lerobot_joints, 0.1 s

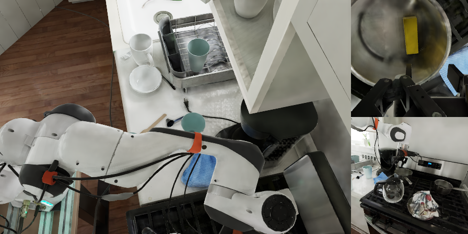R joints -14 30 -7 -73 14 102 -80, 685 -181 194, 3 19 -98, -85 52 7, 55. Camera 473 -337 1136, 3 45 -89, 100 -6 0
{"j1.pos": -13.7, "j2.pos": 30.4, "j3.pos": -6.8, "j4.pos": -73.0, "j5.pos": 14.1, "j6.pos": 102.2, "j7.pos": -80.3, "grip.pos": 62}

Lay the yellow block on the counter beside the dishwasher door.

{"j1.pos": -15.2, "j2.pos": 35.0, "j3.pos": -6.2, "j4.pos": -66.8, "j5.pos": 14.4, "j6.pos": 100.0, "j7.pos": -84.2, "grip.pos": 61}
